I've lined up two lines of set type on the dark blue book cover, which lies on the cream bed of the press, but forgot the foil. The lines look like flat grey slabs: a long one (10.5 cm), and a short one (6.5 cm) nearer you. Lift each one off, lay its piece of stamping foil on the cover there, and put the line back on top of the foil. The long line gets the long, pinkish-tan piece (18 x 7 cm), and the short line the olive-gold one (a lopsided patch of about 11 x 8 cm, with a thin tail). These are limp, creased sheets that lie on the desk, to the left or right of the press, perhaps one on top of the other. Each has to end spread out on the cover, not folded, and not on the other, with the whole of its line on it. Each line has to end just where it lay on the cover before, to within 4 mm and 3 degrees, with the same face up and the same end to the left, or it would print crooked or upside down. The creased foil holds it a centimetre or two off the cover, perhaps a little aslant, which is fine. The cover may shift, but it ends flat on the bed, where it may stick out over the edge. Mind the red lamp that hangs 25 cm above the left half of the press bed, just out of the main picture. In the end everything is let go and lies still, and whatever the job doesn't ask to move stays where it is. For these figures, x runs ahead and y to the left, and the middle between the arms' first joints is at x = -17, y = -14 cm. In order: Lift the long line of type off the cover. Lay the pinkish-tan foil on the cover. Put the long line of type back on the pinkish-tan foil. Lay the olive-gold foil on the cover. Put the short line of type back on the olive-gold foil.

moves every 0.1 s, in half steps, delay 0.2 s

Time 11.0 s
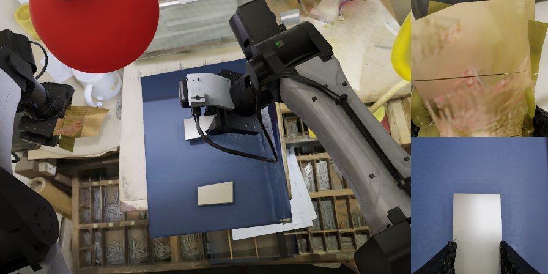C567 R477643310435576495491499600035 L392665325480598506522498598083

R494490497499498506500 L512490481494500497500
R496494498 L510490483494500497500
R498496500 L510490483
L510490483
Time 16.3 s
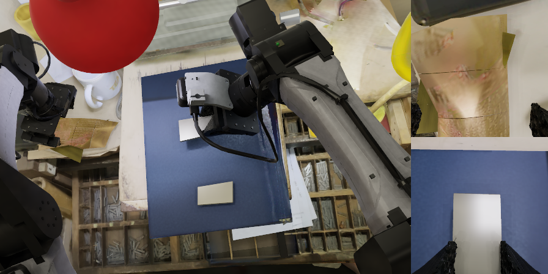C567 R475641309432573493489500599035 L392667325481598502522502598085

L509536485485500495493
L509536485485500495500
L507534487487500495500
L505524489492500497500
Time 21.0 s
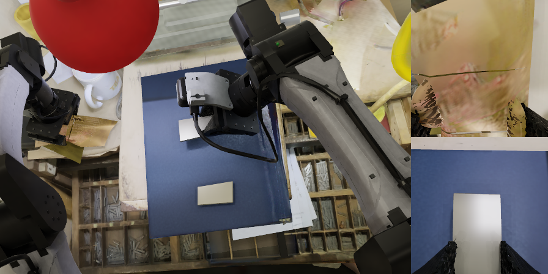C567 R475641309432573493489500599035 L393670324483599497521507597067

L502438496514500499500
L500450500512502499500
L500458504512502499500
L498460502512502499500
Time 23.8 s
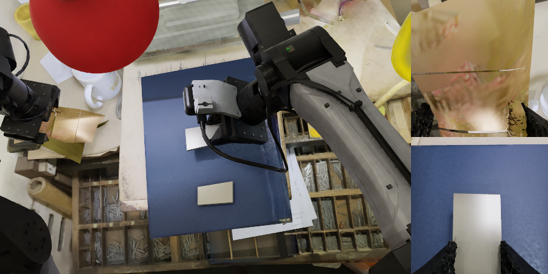C567 R479639304433574491490503599035 L393651320482598509520495598067

R540478462509498505500 L520422438508484501500
R535480466509498505500 L524430435506486501500
R535478466511498507500 L532426434506486499500
R537478464511498507500 L537426434508486499500
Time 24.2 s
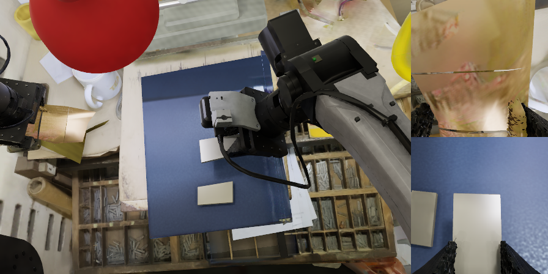C567 R486638297434574490490504599035 L395639314480597515517489598067

R535482464511498507500 L542434437506486499500
R534488462509498507500 L552438434508488497500
R534494460509498507500 L562442437508490497500
R534500460507498507500 L566448439508492495500
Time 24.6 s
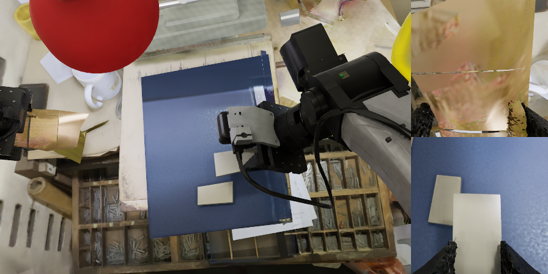C567 R492637291434575491490503599035 L398629307478596519512483598067

R531498465507498507500 L572452440508492495500
R525496469507498507500 L576458440507492493506
R521496470507498507500 L580466442505492491500
R515494474507498507500 L585472443505492491500
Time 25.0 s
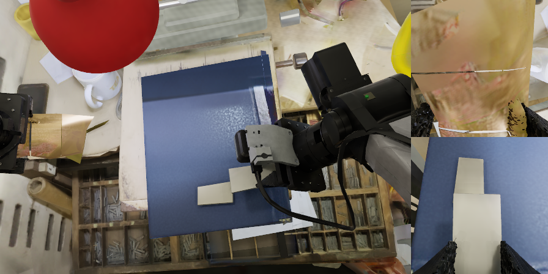C567 R498639284434575491490504599035 L407621299478594525510477597067

R512492481507498507500 L587478443505492489500
R509490487507500509500 L587482443503492490500
R505490491507500507500 L589486449503492490500
R501490494507500507500 L590490453501492490500
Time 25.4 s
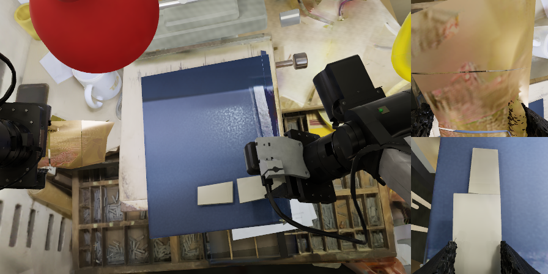C567 R500640281434575491490504599035 L419616293481594529510473596067

R500488496507498507500 L588498453499492492500
R500490496505498508500 L586502459499490492500
R500490496505498508500 L585506463499490494500
R500490496505500508500 L573506468500488496500
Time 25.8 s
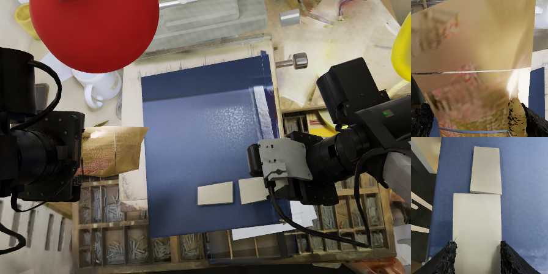C567 R501640280434575491490503599035 L435615289486594531510470595067

R500490496505500506500 L568512479498488500500
R500492498 L565518489498486502500
R498494502 L562522498496488502500
L558536514494488505500
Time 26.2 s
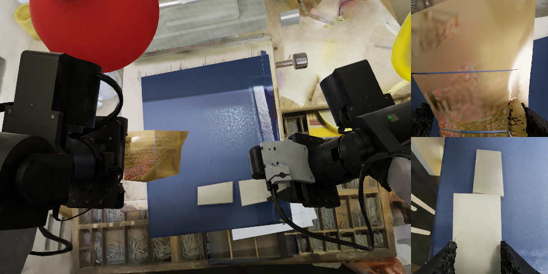C567 R501639280432573492490501599035 L450616287491594532510469594067

L556544533493486507500
R500504500 L556542540497488506500
L556536555501490506500
R502504500 L553528565507490505500
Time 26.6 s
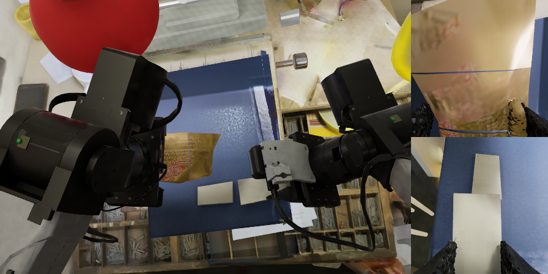C567 R501638280432573493489500599035 L459621287491596528510473596067

L538516558509490505500
L532520557507492507500
L528518553507492507500
L525518552507494507500
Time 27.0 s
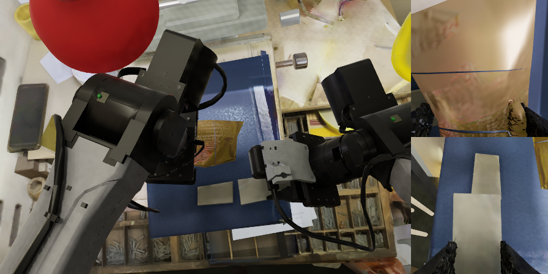C567 R501638280432573493490500599035 L468629296489596524508477597066

L520516540507496507500
L516514535507496507500
L513508533507496505500
L511508533507496505500
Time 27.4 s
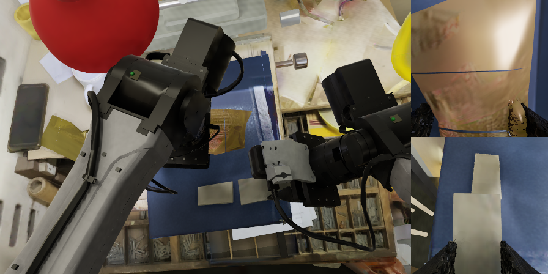C567 R501638280432573493490500599035 L472633302488596524508477597066

L511508529505496506500
L509508525505496508500
L506504521505496508500
L506506519505496508500
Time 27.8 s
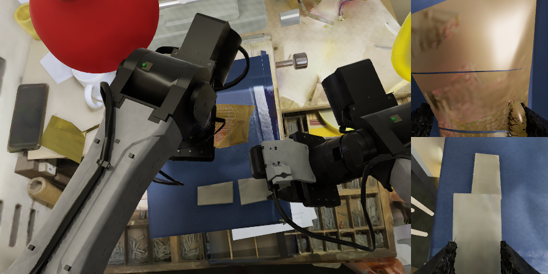C567 R501638280432573493490500599035 L473635305487596524508477597066

L506506521505496508500
L506506521505496506500
L506502518505496506500
L503500514505496506500
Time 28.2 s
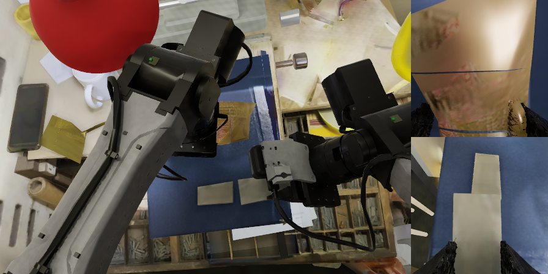C567 R501638280432573493490500599035 L474636307486596524508477597066

L503498512507496505500
L503498510505496506500
L503498510505496506500
L503500508505496506500
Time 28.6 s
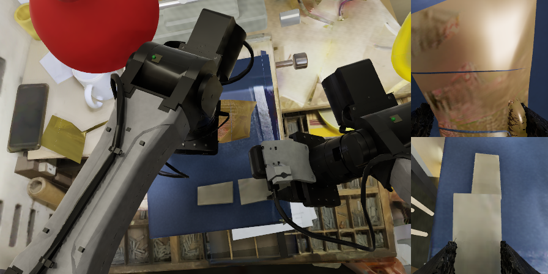C567 R501638280432573493490500599035 L474636308486596524508476597066

hold
hold
hold
hold
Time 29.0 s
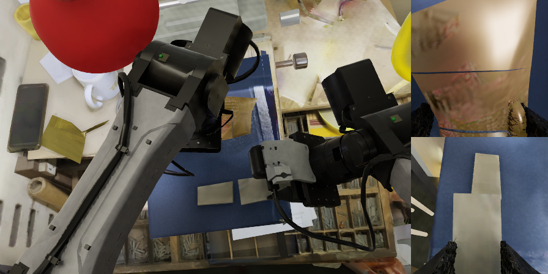C567 R501638280432573493490500599035 L475636309484595526507475596066

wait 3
L502504498496502500500
L502506496494502501500
L503516492488500501500
L503522486482500504500
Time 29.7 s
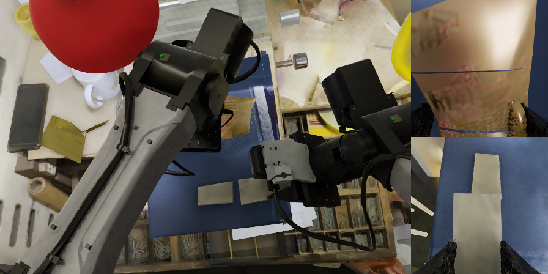C567 R501638280432573493490500599035 L475636309483595526506474596066

L502532482480500504500
L499538474479500506500
L499540472482500506500
L497542474486500505500
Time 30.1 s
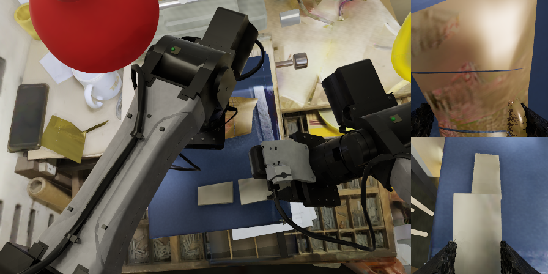C567 R501638280432573493490500599035 L475640310481596523507478597066

L495540474488498505500
L494540479490498505500
L495528486494498503500
L495522486494500503500
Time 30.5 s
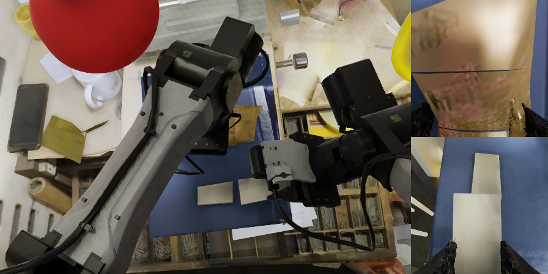C567 R501638280432573493490500599035 L476644309479596519507482598066

L495518486494500503500
L494516484492500505500
L494516484492500505514
L494516484492500505511
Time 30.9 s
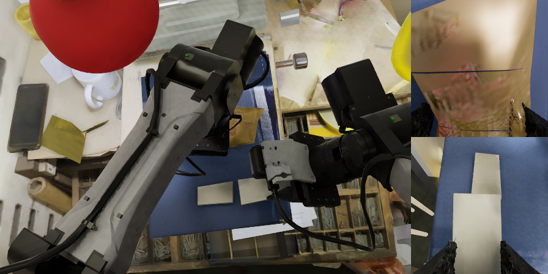C567 R501638280432573493490500599035 L476646309479596519506482598066

L494516484492500503506
L495510488
L495504494
L498500496
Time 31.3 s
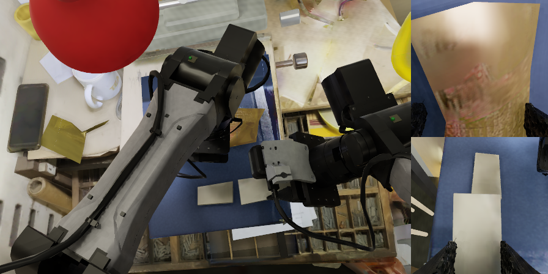C567 R501638280432573493490500599035 L475647308478596517507484598078

L498500496
L498500496
L498492496
L498484496
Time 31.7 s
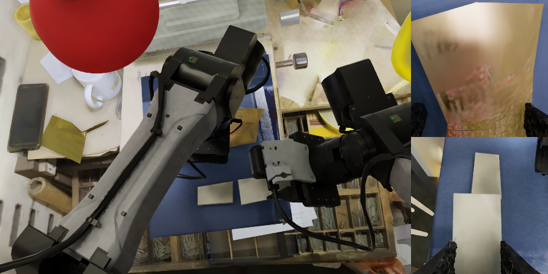C567 R501638280432573493490500599035 L475648307478596517507484599077

L498464496500500500500
L500444498
L511424489507506493516
L519416474509514491516
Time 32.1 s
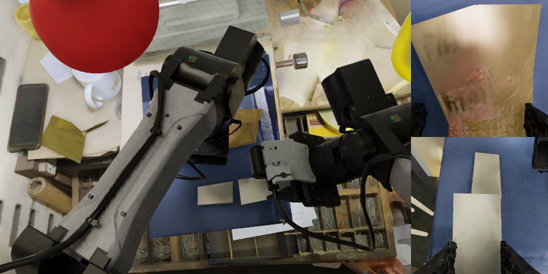C567 R501638280432573493490500599035 L475646307477596516507486599077

L521418450509522487510
L521402433510528483500
L504400421510528481500
L489410417508528481500
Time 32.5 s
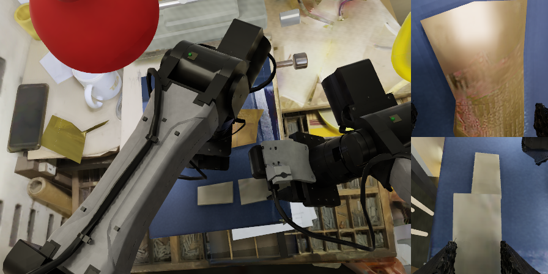C567 R501638280432573493490500599035 L477640304479596518511484598093

R494498505 L470426421506524481500
R491496509 L458434426504520483500
R491494511 L468446447505516485500
R480486522 L453456457503512488500
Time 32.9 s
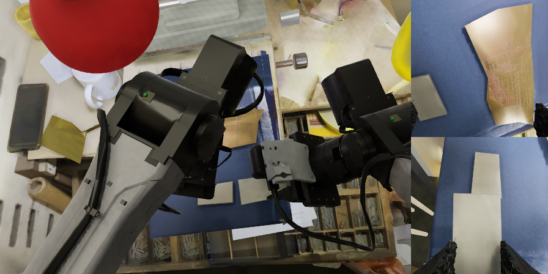C567 R501639280432573493490500599035 L475630294487596524519479596093

R471474535 L440464460501510488500
R468470537 L436470460499508488500
R463470536 L430464467501508488500
R459472532 L429462471503508488500
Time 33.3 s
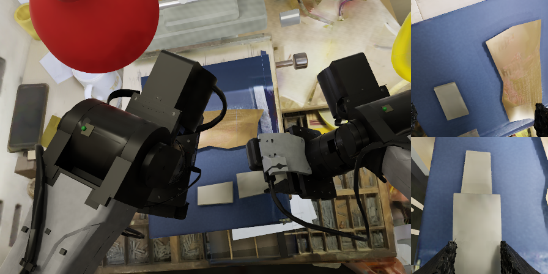C567 R500639284432573493490500599035 L466625286491597524521478595093

R457474535 L429466473503508490500
R457476533 L426472481503508490500
R457476529494502499500 L426474487503508490500
R462478522494502499500 L437478492503508490500
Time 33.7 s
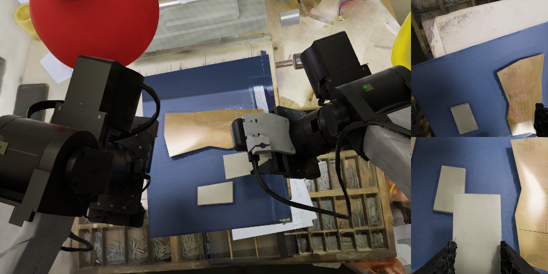C567 R495637291431572495489497599035 L453622284493597523518479596093

R464480520492502499500 L440484504503510492500
R464482518492504499500 L441488514505510491500
R464482520492504499500 L442490522505510491500
R462484518492504499500 L444500538503510494500
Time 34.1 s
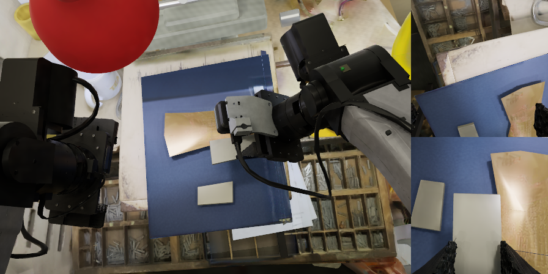C567 R489635297431572495489496599035 L440622284494598520515481597093

R462486518494504499500 L447506556503510494500
R462488518494504499500 L446506564508510495500
R462494520494504499500 L447508572510510495500
R460498524494504499500 L448510578512510497500
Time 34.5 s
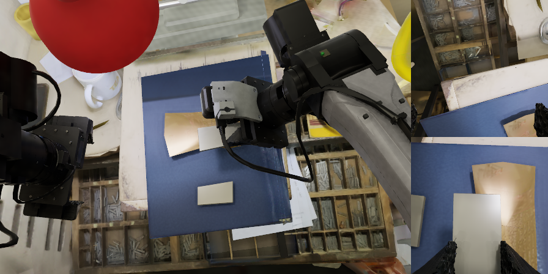C567 R484635302431572496490497599035 L429626287495599513514488598093

R462502522492504499500 L454508579512510497500
R466508518492504499500 L454514581512508499500
R467512511494504499500 L452518581512508499500
R473510509494504499500 L457516575514506499500
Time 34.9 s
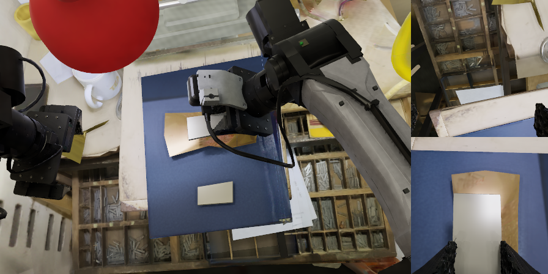C567 R480636307431572496491497600035 L421632293495600508514493599093

R477510506 L453522575512506499500
R480508504 L451524575512506501500
R482506502 L453522573512506501500
R484508500 L451528571512506501500
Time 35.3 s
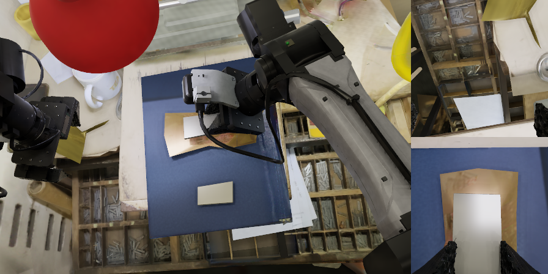C567 R477640309431573495493500600035 L414640302496600503515497599093

R484512500 L447530570510504503500
R484514498 L446528566512504503500
R484506500 L442534564511504505500
R484502500 L440536560511504505500
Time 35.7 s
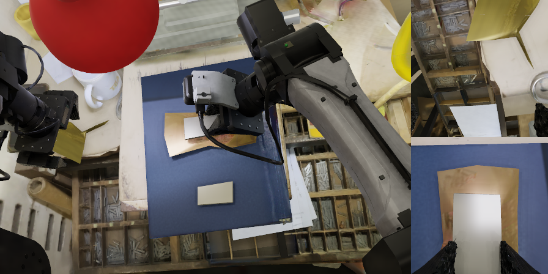C567 R477641310432573495493501600035 L409648308497600501515500599093

R484500500 L440534560511502507500
R484500498 L439536556511502507500
R486500497 L443532552511502507500
R486500497 L445526550511504507500
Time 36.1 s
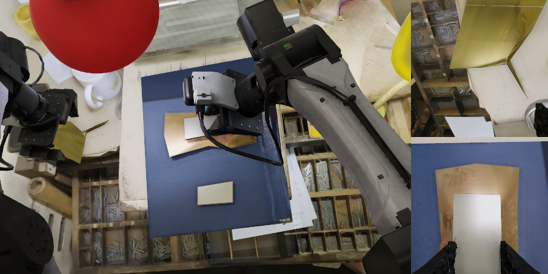C567 R477642310431573495493500600035 L402658315497600498514503599093

R488500497 L452516545511504507500
R492500499 L458510540511504507500
L463506536511504507500
L465506532511504507500
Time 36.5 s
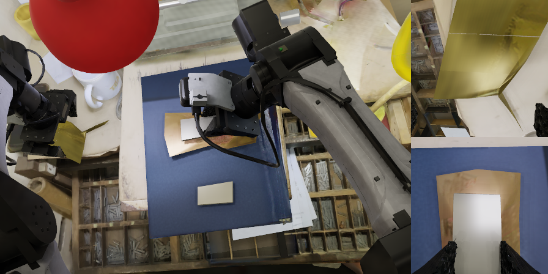C567 R476642309431572495493500600035 L397665318496600497514504599093

L467504530511502507500
L467502530513502507500
L469496529513502507500
L469496531513502507500
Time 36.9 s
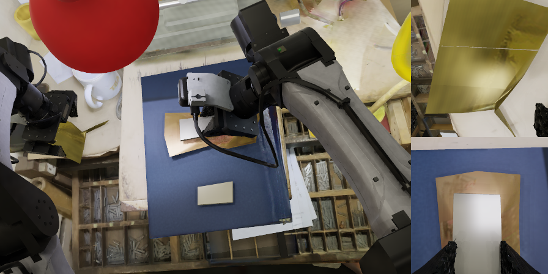C567 R475642309431572495493501600035 L395669320495600496515505599093

L469498531513504505500
L469500531513504505500
L471498527513502505500
L473492527513502505500
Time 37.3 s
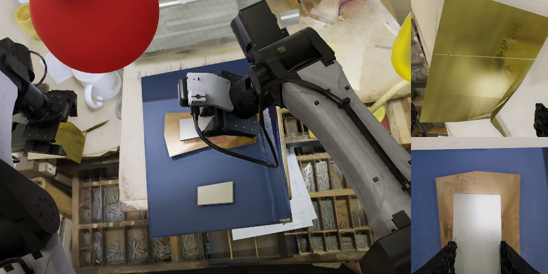C567 R475642309431572495493501600035 L394670321495600496515505599093

L477488527513502505500
L476486525513502505500
L478488522511502505500
L478488522511502505500
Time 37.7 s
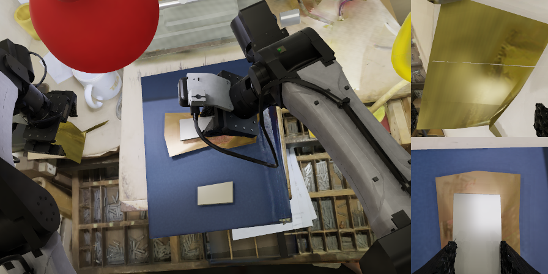C567 R475642309431572495493501600035 L393671321494600496515505599093

L480488520511502505500
L485494514506502503500
L493496507
L498498504
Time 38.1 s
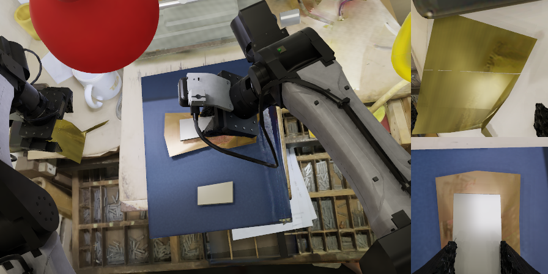C567 R475642309431572495493501600035 L391670323493600500515501599093

hold
hold
hold
hold
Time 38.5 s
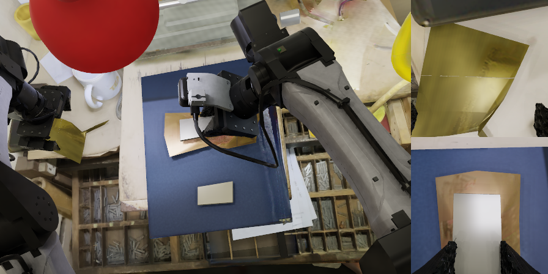C567 R475642309431572495493501600035 L390670324492600501516500599093

R500504500
R498510500
R498514502
R498518502
R498512502
R498508502
R498504502
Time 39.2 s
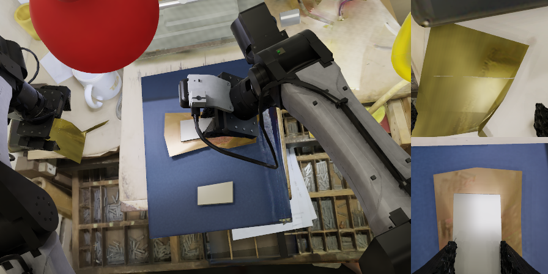C567 R475644309431573495493501600035 L390670324492600501516500599093

hold
R498504500502500500514
hold
R498502500500498500496
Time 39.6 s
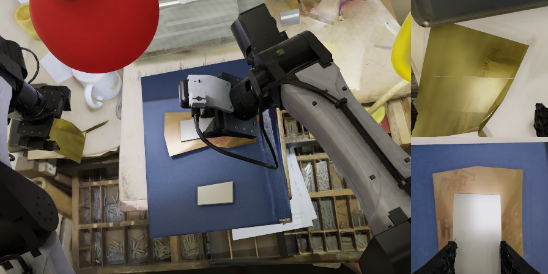C567 R475644310431572495493501600037 L390670324492600501516500599093

R500498498500500498492
R500498498500500498495
hold
hold
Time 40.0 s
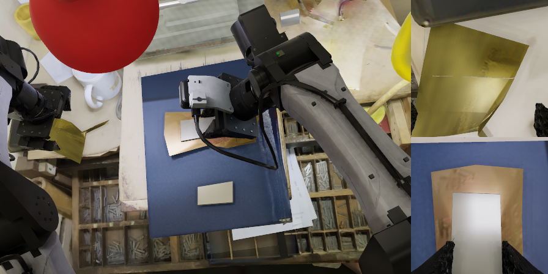C567 R475645310431572495493500600038 L390670324492600501516500599093

hold
hold
hold
R498496500
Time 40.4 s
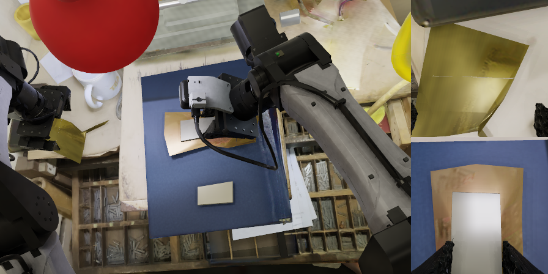C567 R475645310431573495493500600039 L390670324492600501516500599093

R498496500
R500490500
R502484498
R504464496
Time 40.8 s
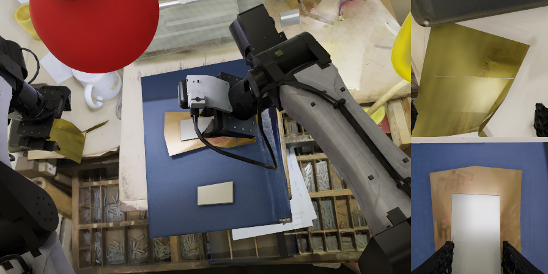C567 R475644310432573496493499600039 L390670324492600501516500599093

R505450493500500502500
R514432478502500500521
R524424461502500500521
R528422437502500496512
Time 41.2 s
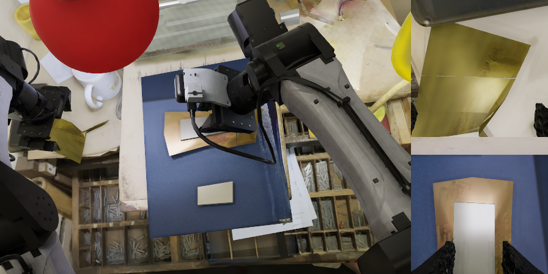C567 R474639311431572497493497600043 L390670324492600501516500599093

R528406419505500493500
R523414425508500495500
R512440418505500491500
R507474413499502486500
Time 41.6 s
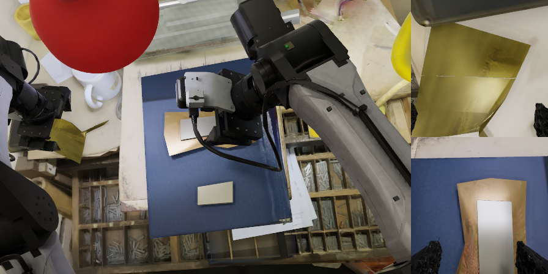C567 R477633304434575496493499600059 L390670324492600501516500599093

R506492423496502484500
R507504431500504484500
R510510443502504484500
R515516448505506485500
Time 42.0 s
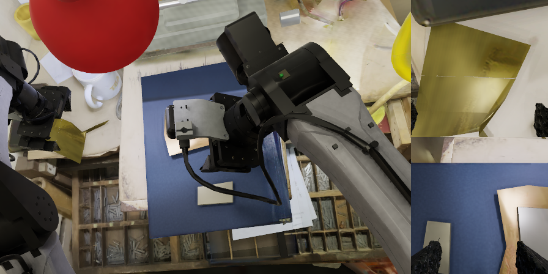C567 R476631292439579494490501600059 L390670324492600501516500599093

R507500473509504493500
R509498487512506497500
R508494497514506499500
R508496495512504499500
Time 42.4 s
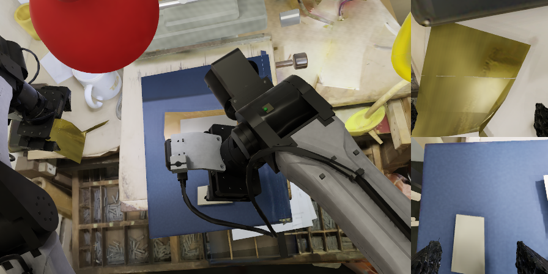C567 R477638283448585490490506599059 L390670324492600501516500599093

R504492496512504501500
R504490498512504503500
R504486498512504503500
R504484500512504503500
